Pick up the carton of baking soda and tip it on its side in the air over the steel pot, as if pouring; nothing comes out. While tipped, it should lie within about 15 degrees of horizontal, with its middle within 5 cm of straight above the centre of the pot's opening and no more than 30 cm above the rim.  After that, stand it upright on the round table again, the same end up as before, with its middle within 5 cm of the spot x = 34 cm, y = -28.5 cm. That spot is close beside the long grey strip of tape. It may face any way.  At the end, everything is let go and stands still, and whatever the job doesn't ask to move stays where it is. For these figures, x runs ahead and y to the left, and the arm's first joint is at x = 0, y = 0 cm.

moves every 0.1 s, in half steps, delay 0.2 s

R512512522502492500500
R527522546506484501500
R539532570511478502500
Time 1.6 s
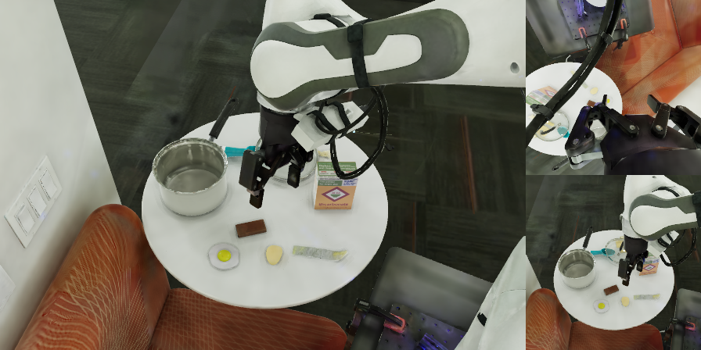C549 R506665380493595471432474431088e591559320

R550540586513474502500
R553540590512472500500
R551540592512470500500
R549538593512470500500
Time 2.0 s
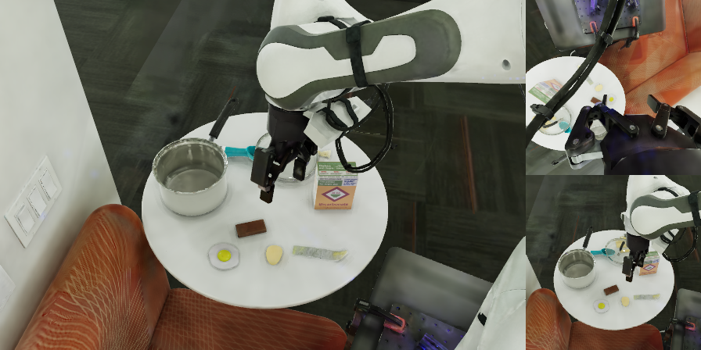C549 R512670389495597474440476424088e589559323

R547536593512470500500
R548536595512470500500
R548536597512470500500
R548536597512470500500
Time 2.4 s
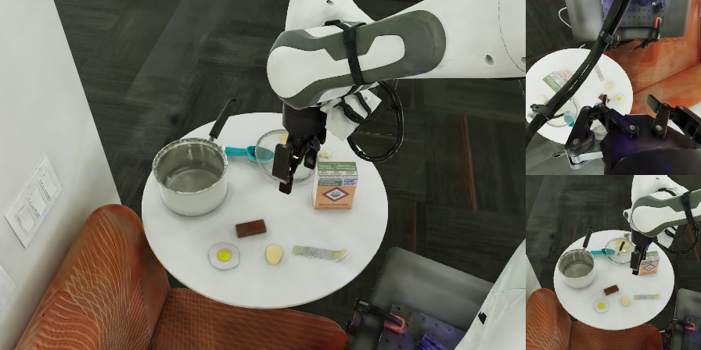C549 R518676400497598479451480415088e585560326

R548536597512470500500
R550538597514468499500
R550538597514468498500
R550540595514468498500
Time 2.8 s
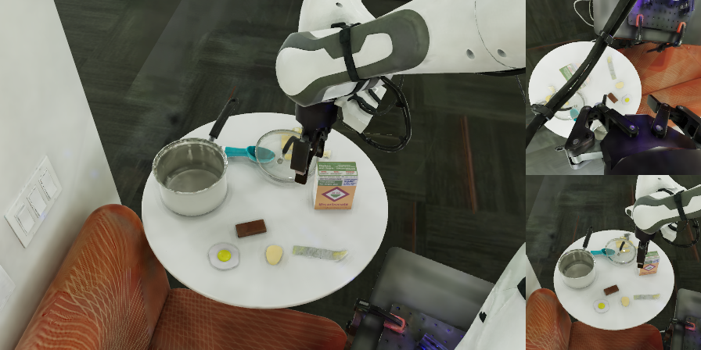C549 R526682414498599485464485408088e580561332

R550542595512470498500
R549542593512470498500
R549548591512470500500
R544552586512470500500
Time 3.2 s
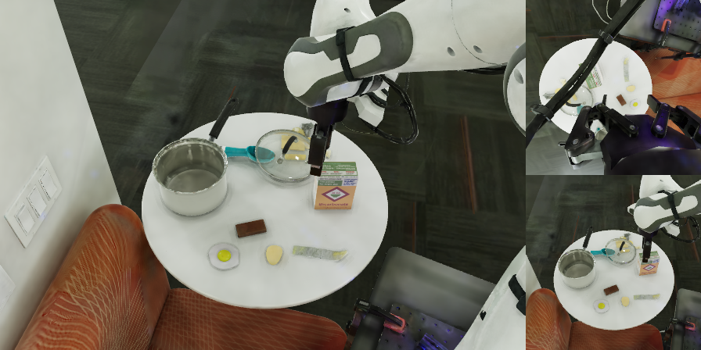C549 R533689425500600491477491403088e575562337

R538550578510472500500
R527540562508478501500
R519538551507482503500
R513534540505484503500
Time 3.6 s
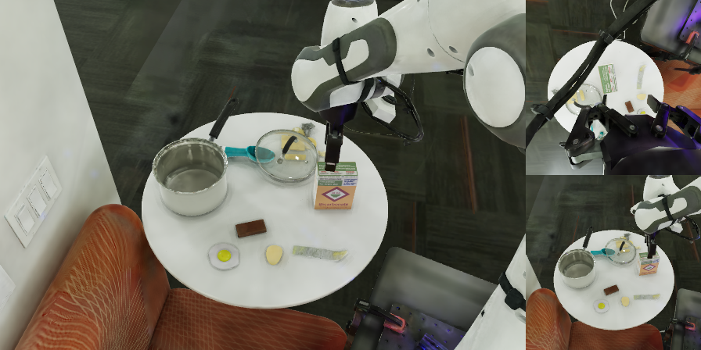C549 R539696434501600496489496401088e570565342

R512532534505486503500
R510528531505488503500
R507522527505490503500
R504518524505490503500
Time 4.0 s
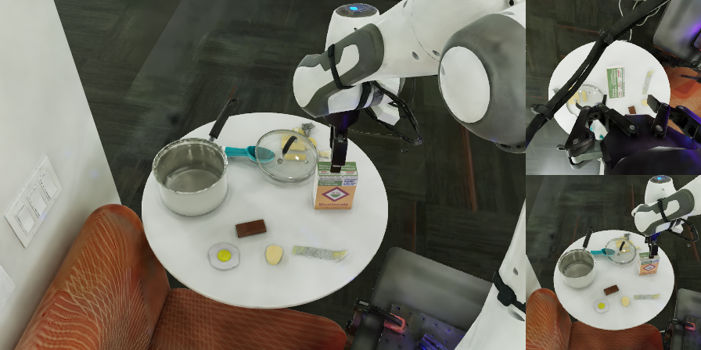C549 R541701437501600497494498400088e567566346

R504516522505490503500
R504516520503492504500
R504516520503492504500
R503512518503494504500
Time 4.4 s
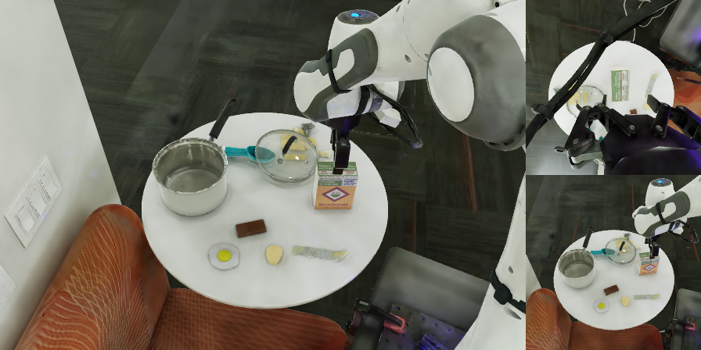C549 R542704439501600499498499400088e565568348

R501508516503494504500
R499504514
R496500513
R496498511
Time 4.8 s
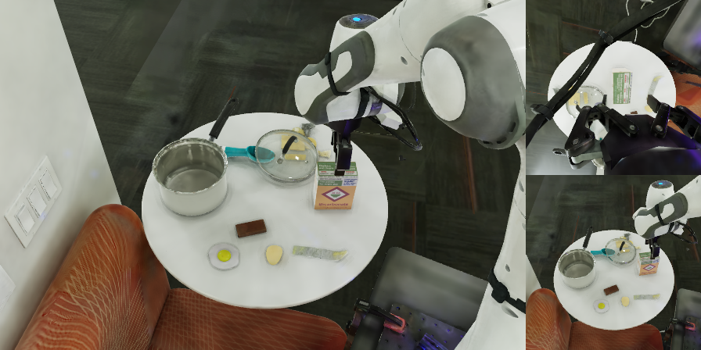C549 R542705439501600500499500400088e565568349

R496498511
R498498511
R499500508
R499500504
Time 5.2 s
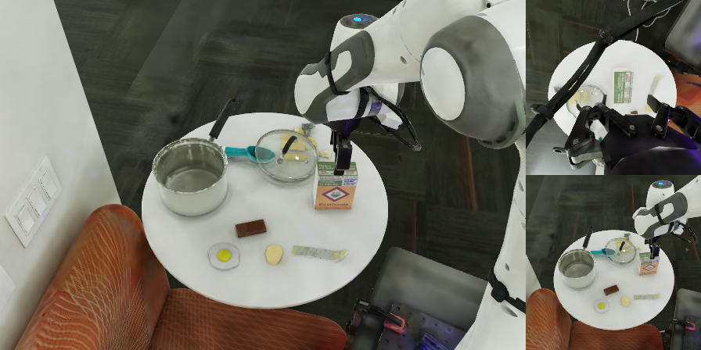C549 R542705440500600500501500400088e565568349

hold
hold
hold
hold
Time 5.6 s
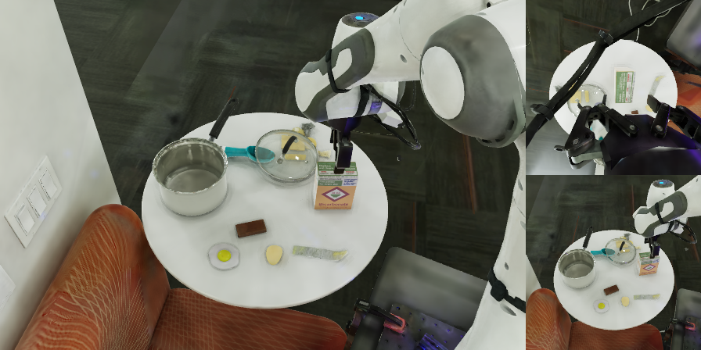C549 R542705441500600500501500400088e564569350

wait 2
R500528500
R500558502500504500500
R504582501
R510596500
R514588499
R512574500
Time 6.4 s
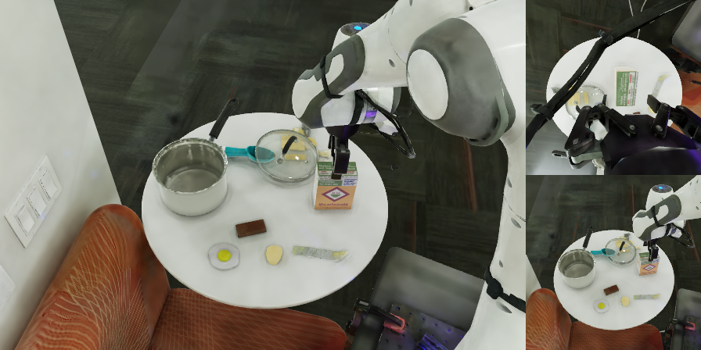C549 R542715441499600500499500400088e561572354

R509544503500498498460
R503520506500498500460
R499502506500498500460
R497494505500498502460
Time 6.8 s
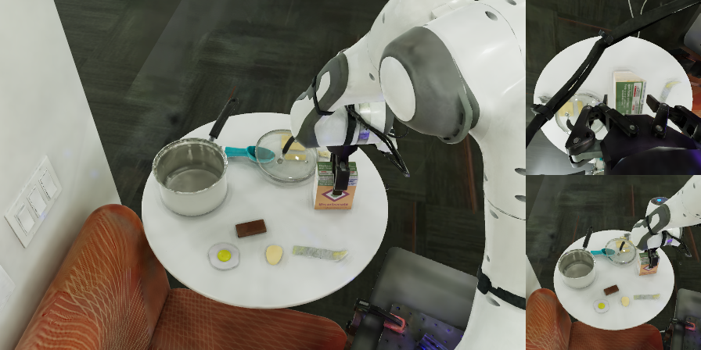C549 R544723440501600500499500400076e557576358

R498494502500498502460
R500496498500500502460
R500496498500500500460
R500496498500500500460
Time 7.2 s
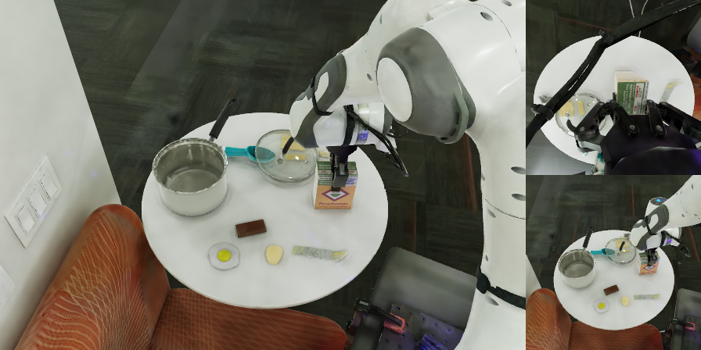C549 R543723441500600500500500400051e557576359

R500496498500500500460
R500496498
R500496498
R500496498
R500496498
R500474498
R500450498
R500404498
R501364496
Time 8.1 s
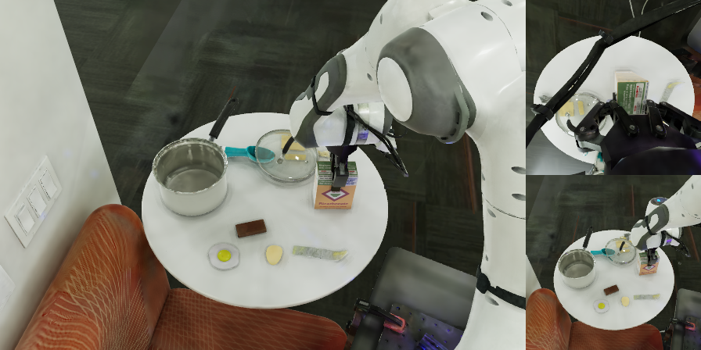C549 R543723441500600501500501400051e558575358

R501344494
R500338490
R499384486
R499430486
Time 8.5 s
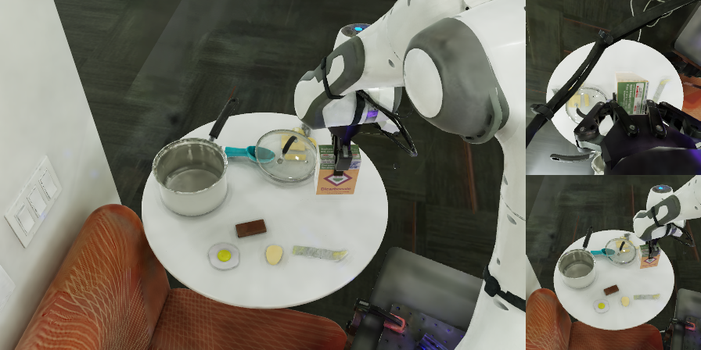C549 R543703443499600501502501400051e565569351

R501470486
R504494487497504494490
R504500487497504494490
R503498491499504494490
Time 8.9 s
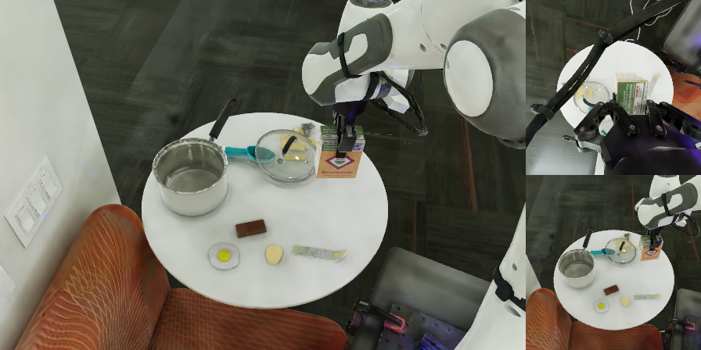C549 R543697442498600501502501400051e569566346

R501496496
R500494498
R500496498
R502496500
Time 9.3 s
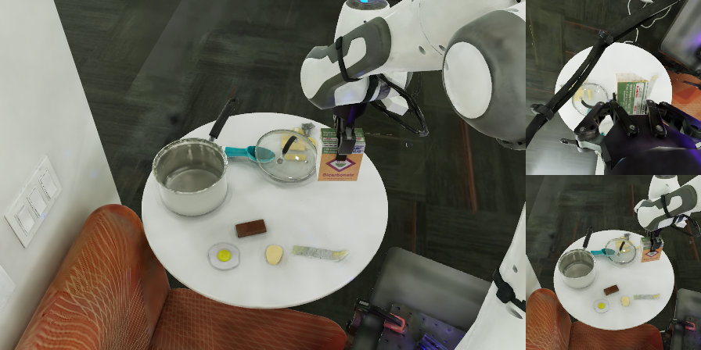C549 R543697441500600500500500400051e569566346

R502496500
R502496500
hold
R498496500
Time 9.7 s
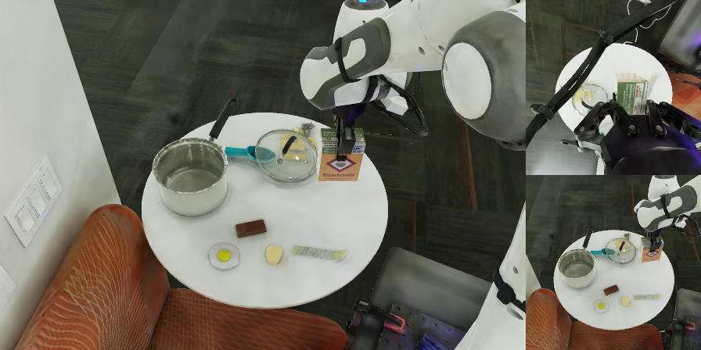C549 R543697441501600500500500400051e569566345

hold
hold
hold
hold
hold
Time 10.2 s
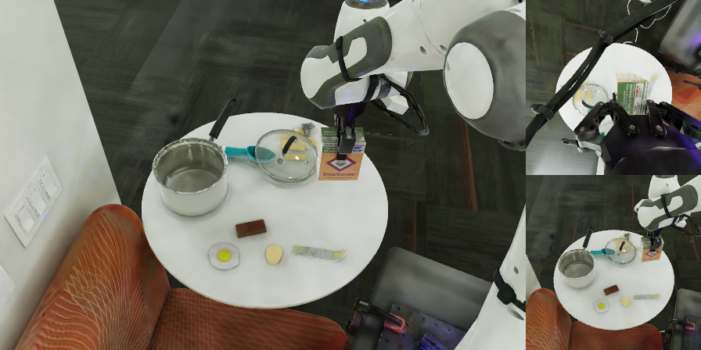C549 R543696441500600500500500400051e569566345

hold
R482482501500510500490
R462464503500522500490
R428442507500536500490
R401428512500546502490
R391434516500546500490
R391448518500544500490
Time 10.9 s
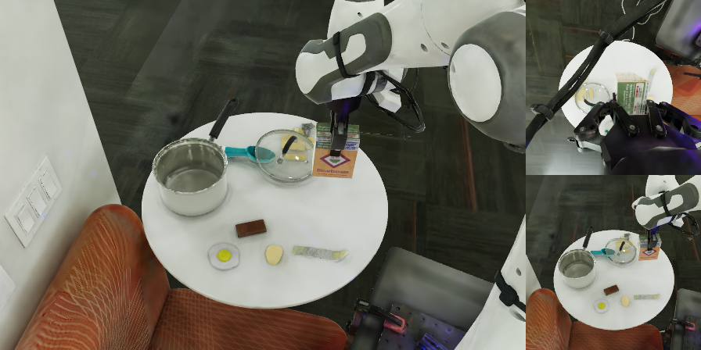C549 R534689441500600500482500402051e569565343

R400464520500542498490
R402480522500540498490
R401492526499538496490
R397500527499536496490
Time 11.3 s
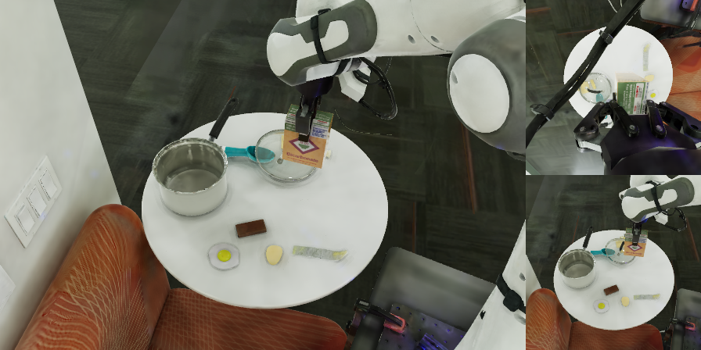C549 R521681441499600500465500406051e567565342

R415508525499528496490
R409512526496528501490
R405516525492530503490
R393516527491532506490
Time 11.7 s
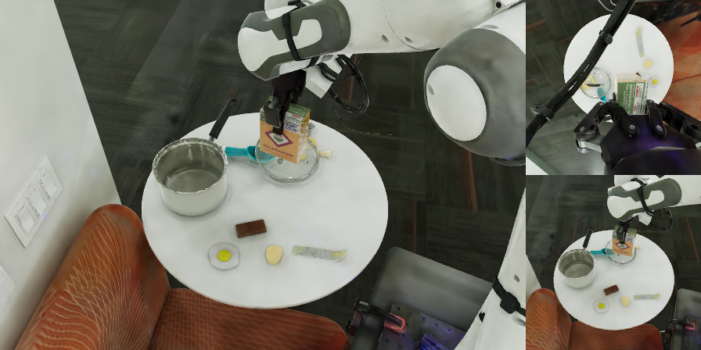C549 R508679442500600501449500414051e560568344

R409516525491524504490
R403518526485524509490
R397520527480524514490
R401520528479524516490
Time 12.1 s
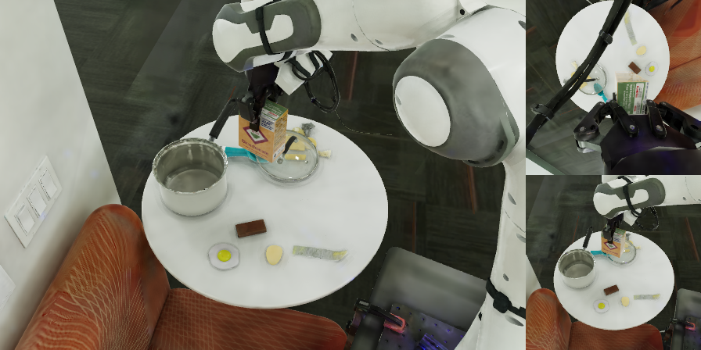C549 R497679443496600496439494421051e554571348

R396522531475524521490
R392524534472524523490
R406524531476520523490
R404526531472522527490
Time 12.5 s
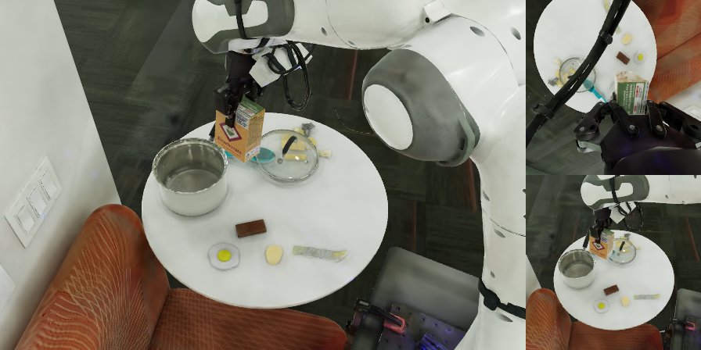C549 R485678444487598487433482428051e550576352

R404526530471522530490
R419526525474518525490
R423526526474518527490
R427526523473518529490
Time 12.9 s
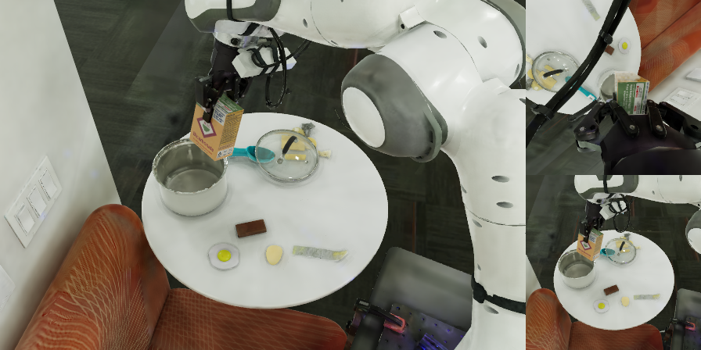C549 R474678447473594478430465438051e547582359

R436524520475516529490
R444524518473516533490
R448524517470518538490
R460522515475512533490
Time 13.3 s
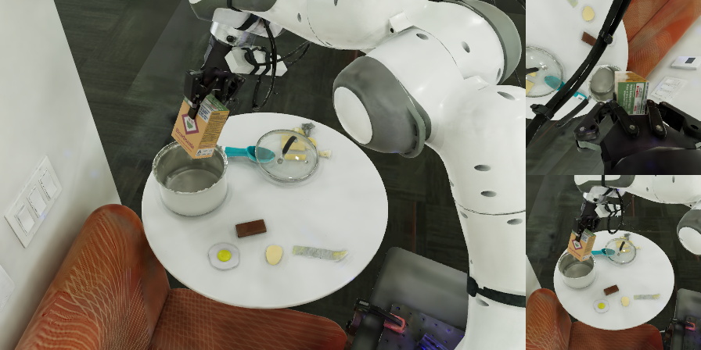C549 R467679448460587471430451448051e546587365

R472522515476510537490
R479522516473510543490
R482522513470510550490
R488524514469510554490
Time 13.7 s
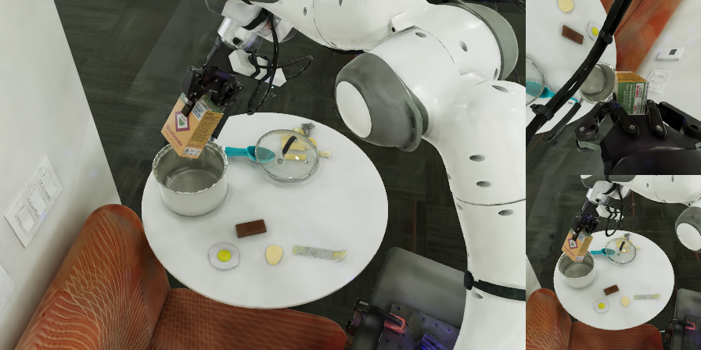C549 R464680448446576464436435459051e549590369

R490526514469508554490
R490526512468506557490
R488524510468504557490
R486522515468504559490
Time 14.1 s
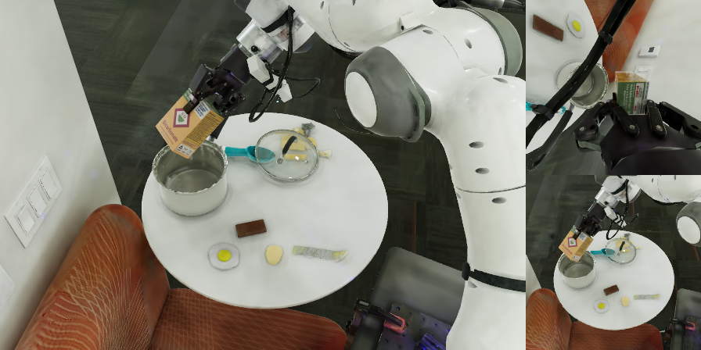C549 R464681448429556457452417472051e553595376

R485520519470504558490
R485520521468504561490
R486520523471506556490
R486520523473506552490
